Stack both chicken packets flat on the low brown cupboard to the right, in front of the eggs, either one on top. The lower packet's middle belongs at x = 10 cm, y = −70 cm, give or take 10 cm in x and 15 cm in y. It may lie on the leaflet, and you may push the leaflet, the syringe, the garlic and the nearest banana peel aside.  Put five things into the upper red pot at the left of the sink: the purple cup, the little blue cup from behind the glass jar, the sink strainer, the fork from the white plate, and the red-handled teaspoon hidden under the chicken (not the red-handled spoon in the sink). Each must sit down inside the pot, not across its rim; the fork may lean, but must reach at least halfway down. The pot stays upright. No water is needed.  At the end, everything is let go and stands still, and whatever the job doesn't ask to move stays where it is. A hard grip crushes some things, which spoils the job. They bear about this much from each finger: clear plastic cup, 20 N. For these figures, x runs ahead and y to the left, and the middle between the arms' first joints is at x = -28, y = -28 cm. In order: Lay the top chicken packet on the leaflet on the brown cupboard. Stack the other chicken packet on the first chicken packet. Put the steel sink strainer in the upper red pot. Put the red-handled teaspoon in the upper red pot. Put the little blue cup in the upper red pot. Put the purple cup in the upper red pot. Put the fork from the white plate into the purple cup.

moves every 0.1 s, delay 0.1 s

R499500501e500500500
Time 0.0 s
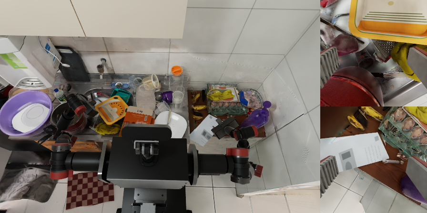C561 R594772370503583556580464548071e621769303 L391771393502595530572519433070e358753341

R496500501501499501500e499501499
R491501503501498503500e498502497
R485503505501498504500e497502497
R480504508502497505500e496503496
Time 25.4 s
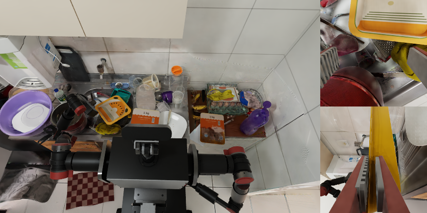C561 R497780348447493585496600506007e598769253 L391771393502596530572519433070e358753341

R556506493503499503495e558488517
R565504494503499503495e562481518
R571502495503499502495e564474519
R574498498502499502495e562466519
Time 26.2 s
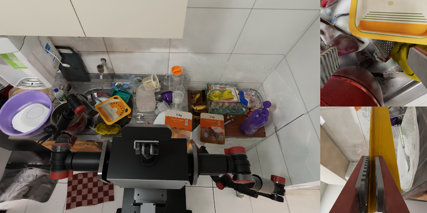C561 R552778344448484584487599511007e644747266 L391771393502596530572519433070e358753341

R551484502e525463507
R538486502500502500495e518471504
R522491501e509484503
R508497501e503495501
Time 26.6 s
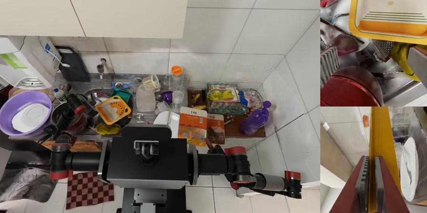C561 R571772345451483585488598512007e654733268 L391771393502596530572519433070e358753341

hold
hold
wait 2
R504505502e500502501
R514517507500499499495e500502503
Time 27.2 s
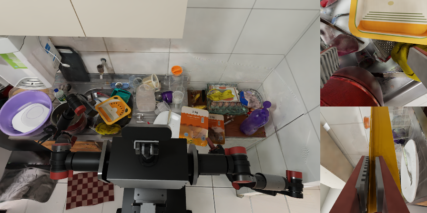C561 R573772345451483585487598512007e655732269 L391771393502596530572519433070e358753341

R527531514499498496495e501502505
R540541521497499494495e501501507
R553544526496499494495e501502508
R561542528496500494495e501502509
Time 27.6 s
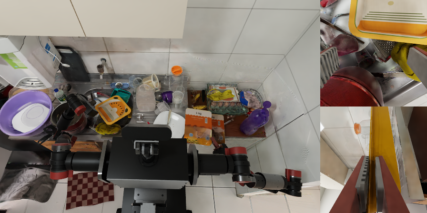C561 R586786351448489585491599508007e655733271 L391771393502596530572519433070e358753341

R565537527495501493495e501502509
R561528524495502494495e501501508
R551519519496503495495e501501506
R532509512498502497495e501500504
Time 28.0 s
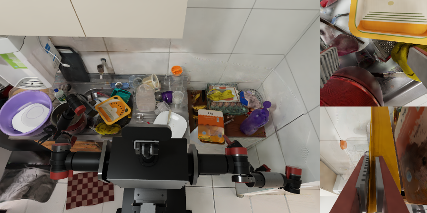C561 R611801361449500586500600500007e656734274 L391771393502596530572519433070e358753341

R512503505e500500502
R502500501
hold
hold
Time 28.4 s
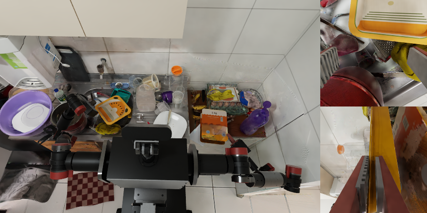C561 R617802363450502586502600499007e656735275 L391771393502596530572519433070e358753341

hold
R501504501
R501509500
R500512500
R499512500
R500512500e490515493
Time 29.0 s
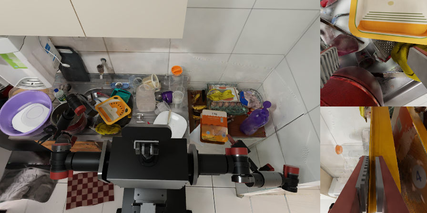C561 R618806363450502587502600499007e654737275 L391771393502596530572519433070e358753341

R500512500e489515491
R500510500
R500509500
R500507500
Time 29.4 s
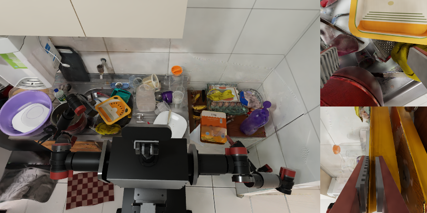C561 R618810363450502586502600499007e651742274 L391771393502596530572519433070e358753341

R500507500e492509494
R500505500500500500519e493507493
R500502500500500500519
R500501500499500500512
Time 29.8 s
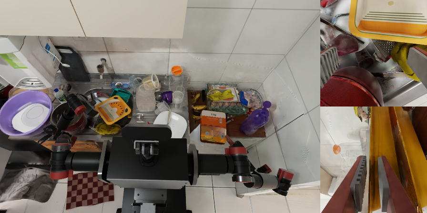C561 R617811363450500586501600500017e648745273 L391771393502596530572519433070e358753341

hold
R501502500
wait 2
R502500495
R503500490
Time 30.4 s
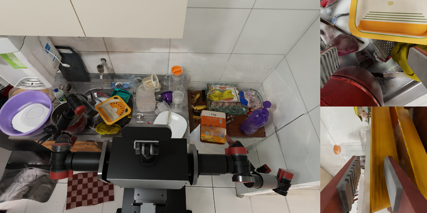C561 R617811363449500586500600500024e648745273 L391771393502596530572519433070e358753341

R503500488
R503500488
R503500488
R504500488e497500490
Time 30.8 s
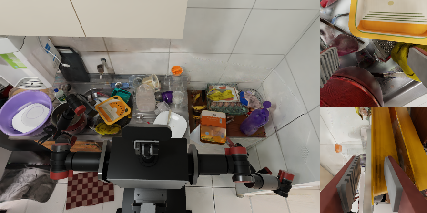C561 R617811358449500586499600499024e648745271 L391771393502596530572519433070e358753341

R503500493e496501492
R502501493
R501501491
R502500492
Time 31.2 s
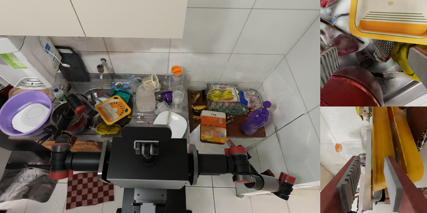C561 R619811355450501586500600499024e648744268 L391771393502596530572519433070e358753341

R502500493
R502499494
R502499494
R502499494
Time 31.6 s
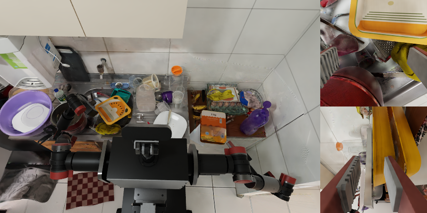C561 R619811352449501586500600499024e648743267 L391771393502596530572519433070e358753341

R502499495
R501499496
R501499496
R501499496
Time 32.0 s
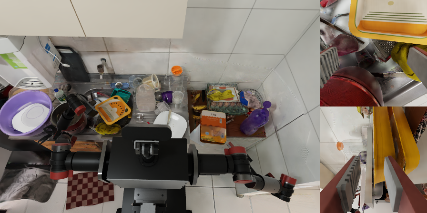C561 R620810349449501586499600499024e648743266 L391771393502596530572519433070e358753341

R501499497
R501498498
R501499498
hold
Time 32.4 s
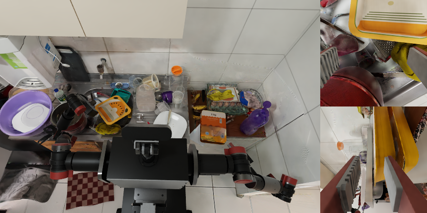C561 R620810348450501586500600499024e648742265 L391771393502596530572519433070e358753341

R501497495
R502494492
R502496495
hold
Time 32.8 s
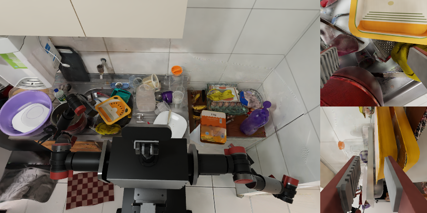C561 R621808346450501586500600499024e649740264 L391771393502596530572519433070e358753341

hold
hold
L503501505500498499500e502501501
L509505518502492496500e508503503
L517510536504484492500e516507505
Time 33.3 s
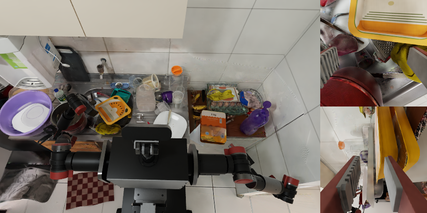C561 R621808346450501586500600499024e649740264 L392771395502595530574518435070e359754341

L524515550506477489500e524509508
L527518560508474488500e530509510
L528520566509473489500e535509511
L528520568511474491500e538507512
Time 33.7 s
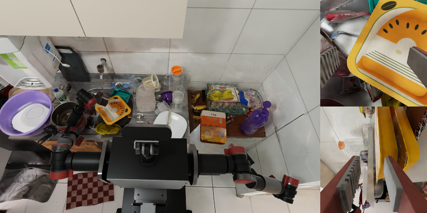C561 R621808346450501586500600499024e649740264 L401779417505592540594510466070e369757344

L529519565512477493500e539505511
L529517558512480495500e539503510
L528512550512485497500e535501508
L527508540511490498500e530500506
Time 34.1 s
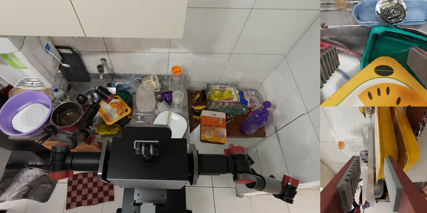C561 R621808346450501586500600499024e649740264 L413787443498583555600503500070e384759348

L523505529509494498500e523500504
L515502516505497499500e514500502
L506500506e506499501
hold
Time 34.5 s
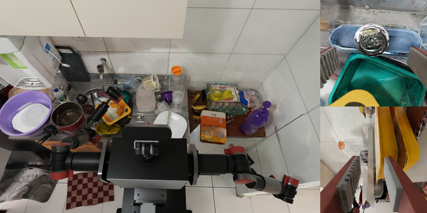C561 R621808346450501586500600499024e649740264 L421789453494577563600500509070e393759349

hold
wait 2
L499502504
L498505507
L497507509
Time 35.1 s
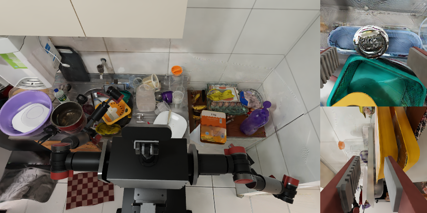C561 R621808346450501586500600499024e649740264 L421789454494577564600501509070e393759350

L497507509
L497507509500500500495
L498507509500500500495
L498507508
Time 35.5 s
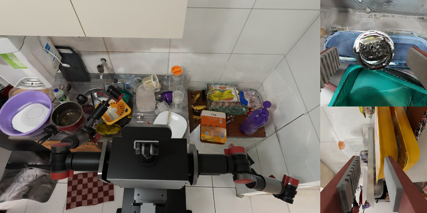C561 R621808346450501586500600499024e649740264 L420792458494577564600501509068e393757351

L499508507
L499509507
L499509506
L500505504
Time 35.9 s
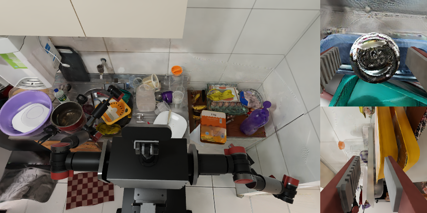C561 R621808346450501586500600499024e649740264 L419796461494577564600501509067e394757352

L500504502
L500505503
L500504502
hold
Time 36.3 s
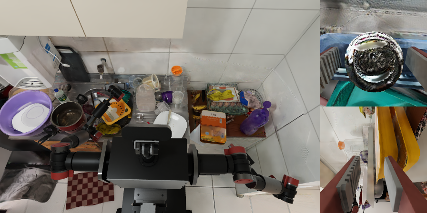C561 R621808346450501586500600499024e649740264 L420798462494577564600501508067e394756352

L500500500500500500495
L500500500500500500495
L500500500500500500490
L500500500500500500490
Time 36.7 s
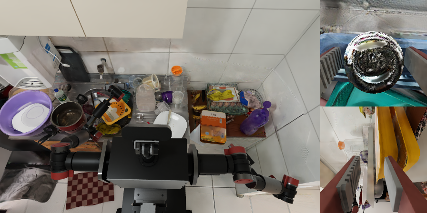C561 R621808346450501586500600499024e649740264 L420798462494577564600501508061e394756352

L500500500500500500490
L500500500500500500490
L500500500500500500490
L500500500500500500490
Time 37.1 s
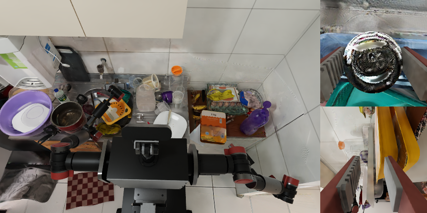C561 R621808346450501586500600499024e649740264 L420798462494577564600501508053e394756352

L500500500500500500495
L500500500500500500495
L500496499500500500495
L500492498500500500505
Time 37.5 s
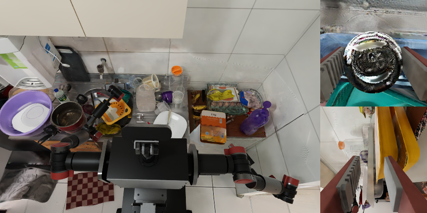C561 R621808346450501586500600499024e649740264 L420798462494577564600501509053e394756352

L500491497
L500491496
L500491495
L500492494
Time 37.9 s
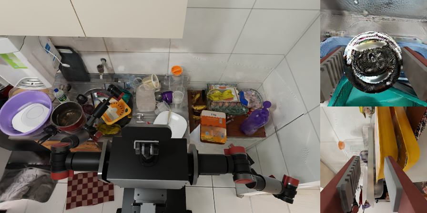C561 R621808346450501586500600499024e649740264 L420794461494577564600500509053e394756352

L499493493
L500494494
L500497497
hold
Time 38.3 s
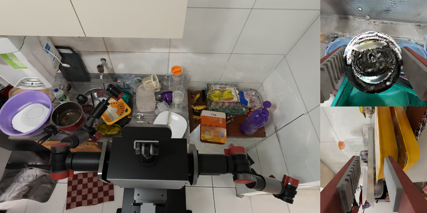C561 R621808346450501586500600499024e649740264 L420790459494576564600500509053e393756352

hold
hold
L499497498500499499500e498500500
L497489494499497496500e491497502
L495479489498495493500e483492506
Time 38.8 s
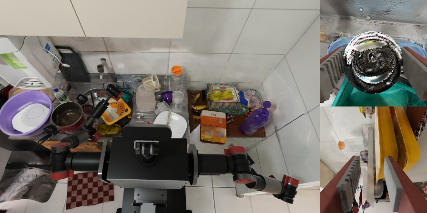C561 R621808346450501586500600499024e649740264 L420789458495577564599498510053e392756352

L494471482497493491500e476488508
L493465473495493490500e470484509
L492464462493494491500e465480509
L490465452491494493500e462476508
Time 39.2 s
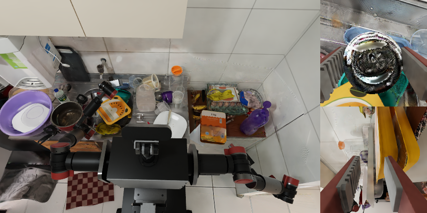C561 R621808346450501586500600499024e649740264 L417777448500581558597486520053e382751355

L486467443490495496500e461473506
L480470436489497500500e462472504
L473476433489497504500e463471501
L468479434490498507500e466472499
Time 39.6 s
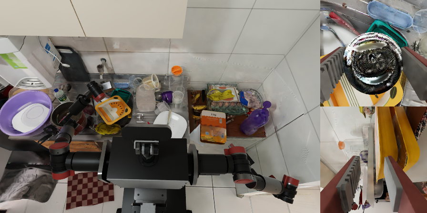C561 R621808346450501586500600499024e649740264 L411764423500589545594485530053e366740358

L465483440492498509500e471475497
L467486450494498510500e477478497
L473489463495499509500e483483498
L483493479497500505500e490490498
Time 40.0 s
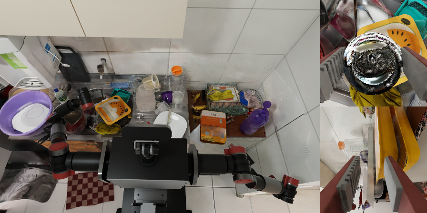C561 R621808346450501586500600499024e649740264 L397757400487593535594501533053e355731357

L493497493e496496499
hold
hold
hold
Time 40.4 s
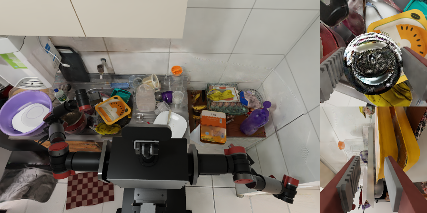C561 R621808346450501586500600499024e649740264 L394756396484593533594504533053e352729356

hold
L489502498500494499500e493501494
L460507493500481498500e477503479
L426511485501467499500e459502461
L406508476503459502500e451496448
L404499471505459504500e453487446
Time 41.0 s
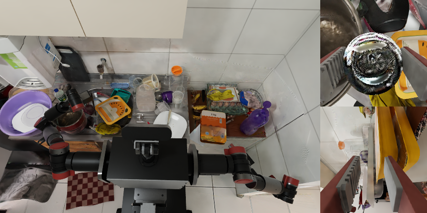C561 R621808346450501586500600499024e649740264 L372758393475593528577502564053e341729346

L419491473506467506500e464482454
L448490481504480505500e478486470
L480496492502493502500e492494488
L496500498
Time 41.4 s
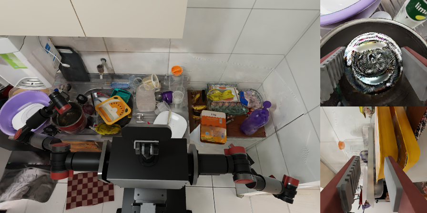C561 R621808346450501586500600499024e649740264 L344755384460589521546500589053e328723330

hold
hold
hold
L500505500
L499510501
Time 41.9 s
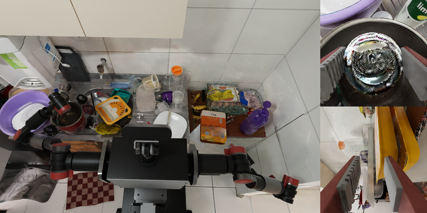C561 R621808346450501586500600499024e649740264 L344756384460589521546499589053e327724329

L498512501
L498512500
L498512500
L498513501
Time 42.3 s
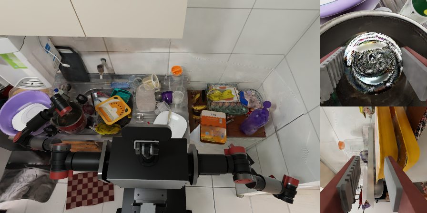C561 R621808346450501586500600499024e649740264 L344761384460589521546499589053e327726327

L498513501
L498513500
L498513500
L499512500
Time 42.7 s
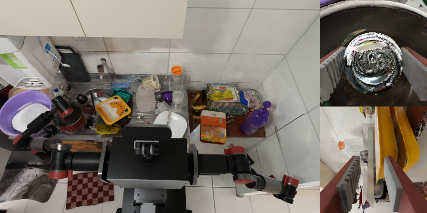C561 R621808346450501586500600499024e649740264 L343766384460589521546499589053e326727325

L499512501
L498513501
L498513500
L498512500
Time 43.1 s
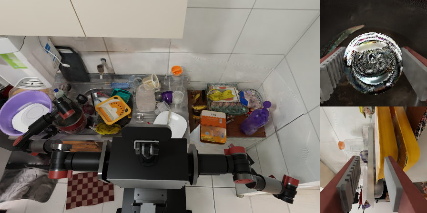C561 R621808346450501586500600499024e649740264 L342771385460589521546499589053e326729322

L498512501
L498513501
L499511500
L499510500
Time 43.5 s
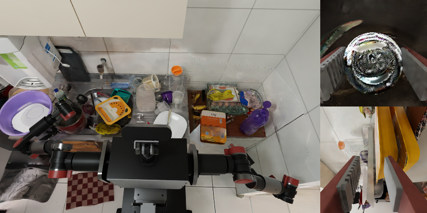C561 R621808346450501586500600499024e649740264 L341776385460589521546499589053e326731320

L499509500
L499508500
L499504500499500500514
L500501500499500500512
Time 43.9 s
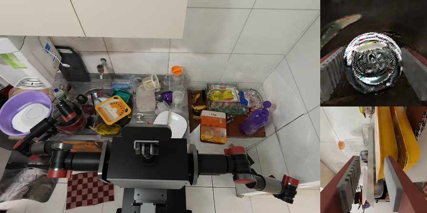C561 R621808346450501586500600499024e649740264 L341779385460589521545499589055e326732319

L500500500500500500506
hold
hold
hold
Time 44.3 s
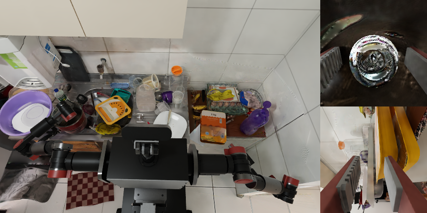C561 R621808346450501586500600499024e649740264 L340780385459589521545500589065e326732319

L501495500
L502490500
L502488500
L501488499
L501488499
